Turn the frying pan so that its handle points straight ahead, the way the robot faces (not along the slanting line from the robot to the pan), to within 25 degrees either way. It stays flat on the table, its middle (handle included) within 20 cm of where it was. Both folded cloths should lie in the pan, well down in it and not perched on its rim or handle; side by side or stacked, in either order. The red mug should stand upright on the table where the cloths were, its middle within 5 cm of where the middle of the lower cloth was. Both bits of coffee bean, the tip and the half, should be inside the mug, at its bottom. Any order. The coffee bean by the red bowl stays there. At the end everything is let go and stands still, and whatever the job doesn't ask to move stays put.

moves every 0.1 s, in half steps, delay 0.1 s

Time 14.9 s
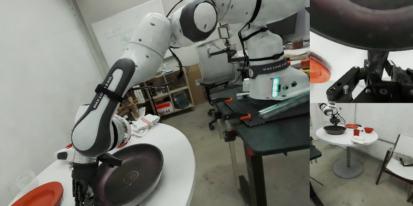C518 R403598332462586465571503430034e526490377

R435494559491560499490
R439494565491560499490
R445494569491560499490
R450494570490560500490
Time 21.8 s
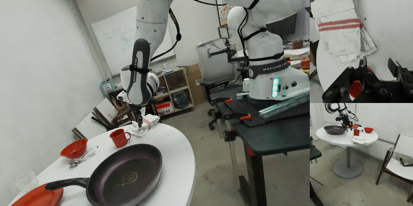C518 R447588444479594529530534411051e534452387

R541500601514494498500
R523496578512496501500
R519500570510498500500
R512504563510498500500
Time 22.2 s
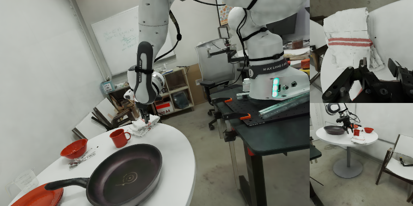C518 R455590455482593532534537413051e533452390

R510508561510498503500
R502504558510498503500
R501508557509498504500
R496508554509498504500
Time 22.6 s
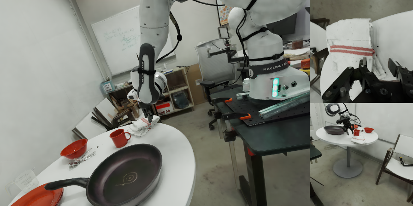C518 R459592459484593534536537415051e533453392

R496506551509500504500
R494506550509500504500
R492504549509500504500
R491504547509500504500
